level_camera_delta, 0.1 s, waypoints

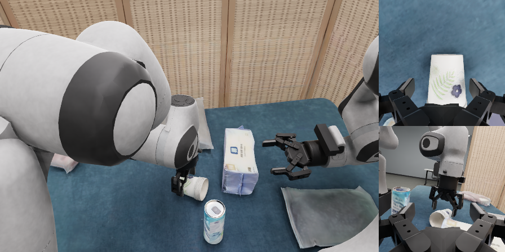R 210 594 530, -100 0 -8, -8 -16 98, 85. L -31 716 536, 0 100 0, 41 -1 91, 85. Camera 771, -2 66 75, 100 3 0

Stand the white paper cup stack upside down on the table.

R501500500500499500499 L505527506500499501501
